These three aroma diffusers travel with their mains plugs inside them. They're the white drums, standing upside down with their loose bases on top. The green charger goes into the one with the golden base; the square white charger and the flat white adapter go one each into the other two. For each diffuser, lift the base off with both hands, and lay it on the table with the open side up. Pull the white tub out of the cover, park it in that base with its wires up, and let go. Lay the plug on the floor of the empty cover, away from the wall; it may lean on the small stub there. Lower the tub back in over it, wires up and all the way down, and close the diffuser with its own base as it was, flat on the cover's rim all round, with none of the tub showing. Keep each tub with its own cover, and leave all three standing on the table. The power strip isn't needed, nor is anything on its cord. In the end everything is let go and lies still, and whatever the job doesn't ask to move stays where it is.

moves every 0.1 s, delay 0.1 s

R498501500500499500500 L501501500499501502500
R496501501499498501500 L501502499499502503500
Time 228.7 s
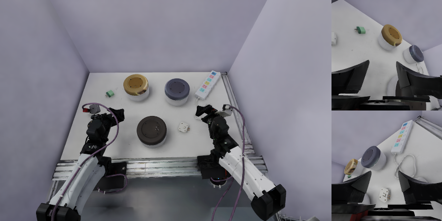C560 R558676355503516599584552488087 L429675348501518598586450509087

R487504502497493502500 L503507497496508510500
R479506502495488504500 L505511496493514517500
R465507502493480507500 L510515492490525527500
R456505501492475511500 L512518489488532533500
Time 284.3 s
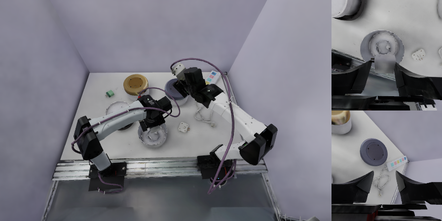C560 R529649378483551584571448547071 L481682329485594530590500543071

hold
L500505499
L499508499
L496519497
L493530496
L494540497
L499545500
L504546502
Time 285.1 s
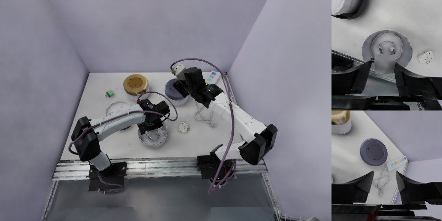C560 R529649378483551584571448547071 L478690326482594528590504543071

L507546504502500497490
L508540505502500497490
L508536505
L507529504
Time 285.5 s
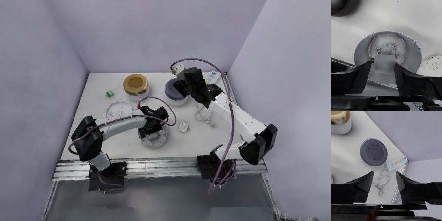C560 R529649378483551584571448547071 L477701326484594530590502543071

L505524502
L502518501
L500516500
L499515499
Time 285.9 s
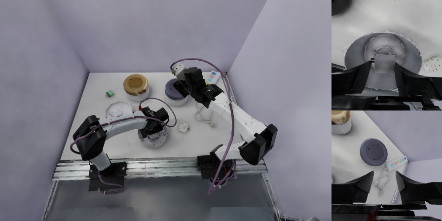C560 R529649378483551584571448547071 L479704327486594531590499543071

L498515498
L498514498498500502514
L498514498498500502511
L498513498498500502510
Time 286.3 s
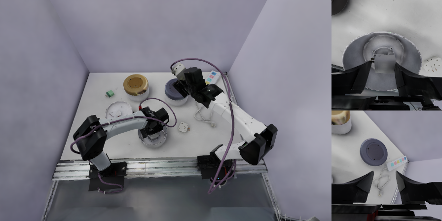C560 R529649378483551584571448547071 L479705328486594531590499543077

L498510498
L498506497
L498503498
hold
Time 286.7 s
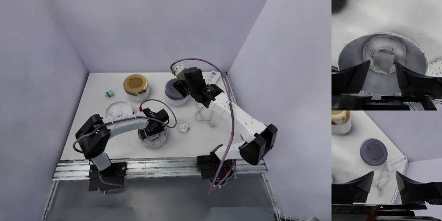C560 R529649378483551584571448547071 L479707327485594530590500543082

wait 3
L500493499
L500487499
L501469500
L502452500
L502436501
L499429498
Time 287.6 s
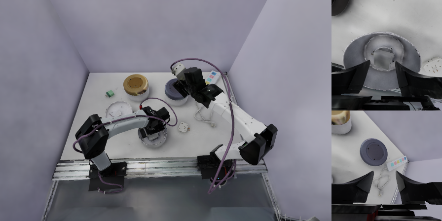C560 R529649378483551584571448547071 L480702328485594530590500543082

L491431495
L486436494499501502500
L472452501500503502500
L461463509502505500500
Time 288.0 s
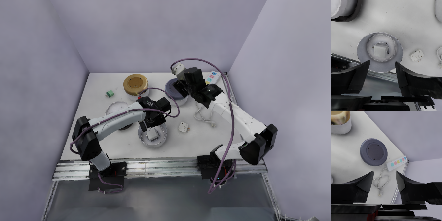C560 R529649378483551584571448547071 L481683330488594533590497543082

L443474523507508499490
L433480533511512499490
L428486542516515501487
L431489551520518502493
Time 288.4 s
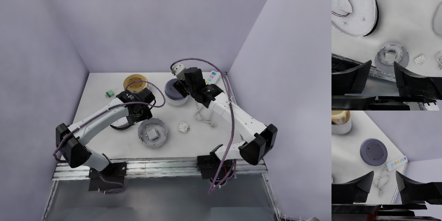C560 R529649378483551584571448547071 L462677336487592537591496541071

L433496554521519505489
L435501555521519508493
L446504549519518508492
L456505543517517508500
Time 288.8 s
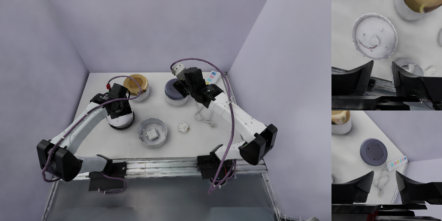C560 R529649378483551584571448547071 L436680348485586549594498533060

L476499534515515505500
L489493527513512503500
L501487521512509500500
L505485517510507499500
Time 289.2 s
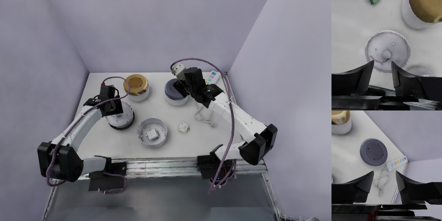C560 R529649378483551584571448547071 L424684354484582555597503524057

L506487513508504498500
L505488510507503498500
L505489509507502498500
L504489509507502497500
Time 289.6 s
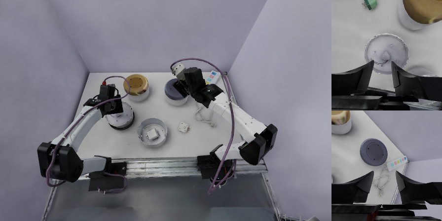C560 R529649378483551584571448547071 L425683355486580558598503520057

L504490508506501498500
L503493506504501498500
L502497503
L501499501
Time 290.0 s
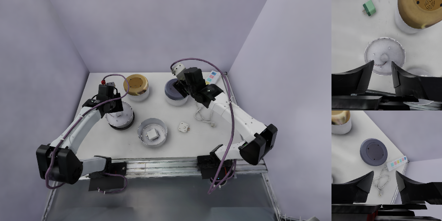C560 R529649378483551584571448547071 L426681357488577562598501519057

hold
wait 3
L500503499501499501500
L500506498502500502500
L500515496506500504500
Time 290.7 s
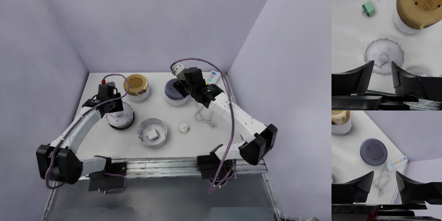C560 R529649378483551584571448547071 L426681357488577563598500518057

L500522495509500506500
L499523497509499506500
L500517503509499505500
L499510509508498503500
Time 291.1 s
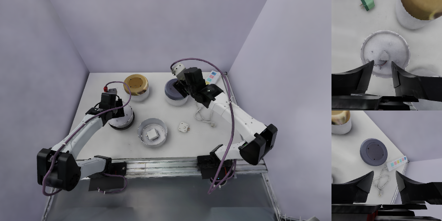C560 R529649378483551584571448547071 L426689354487574565598502517057

L499508509507498503500
L499506507505499502500
L500506505503499502500
L499504503
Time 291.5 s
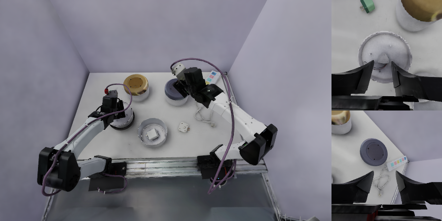C560 R529649378483551584571448547071 L426692355486571569598502518057

L499504502
L499505500
L499505500
L499505500
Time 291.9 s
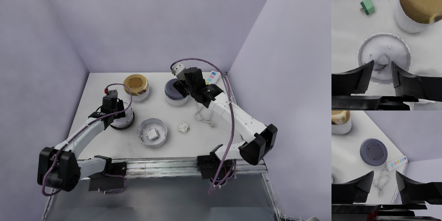C560 R529649378483551584571448547071 L426692356486570570598502518057

L499505499
L499505499
L499504499
L499502500
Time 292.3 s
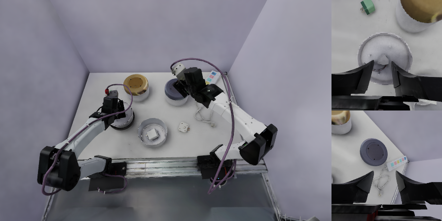C560 R529649378483551584571448547071 L426693356484570570598503519057

hold
hold
hold
hold
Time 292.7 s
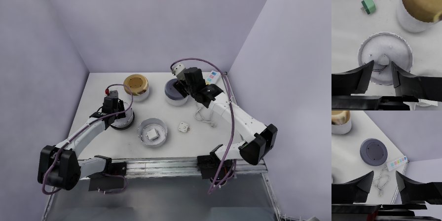C560 R529649378483551584571448547071 L425693356484570570598504519057

L501501500
L501502500
L501502500
L500503499
L500502500
hold
L500500500500500500460
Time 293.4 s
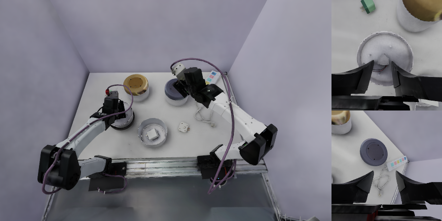C560 R529649378483551584571448547071 L426694356484570570598504519057

L500500500500500500460
L500500500500500500460
L500500500500500500463
L500500500500500500463
